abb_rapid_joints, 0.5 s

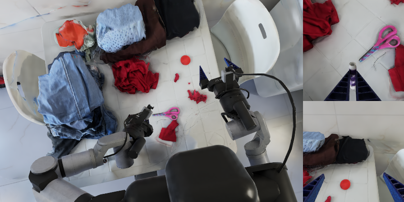R joints 11 -20 5 -134 -10 41 -80, 434 -233 252, 94 12 -31, 13 -99 -1, 103. L joints -38 56 -77 -124 8 52 37, 292 70 72, 44 -40 -80, -70 -72 -3, 12. Camera 186 63 1248, 15 -3 -99, -19 -98 0
T_ROB_R: MoveAbsJ [11.3,-20.1,4.5,-134.2,-10.3,41.0,-80.2], vmax, fine, tool0;
T_ROB_R: g_MoveTo 103.4;
T_ROB_L: MoveAbsJ [-37.8,55.6,-77.3,-124.2,7.8,51.8,36.5], vmax, fine, tool0;
T_ROB_L: g_MoveTo 11.5;

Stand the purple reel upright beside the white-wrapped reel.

T_ROB_L: MoveAbsJ [3.2,57.4,-65.8,-122.0,-54.9,33.4,8.2], vmax, fine, tool0;
T_ROB_L: g_MoveTo 0.0;
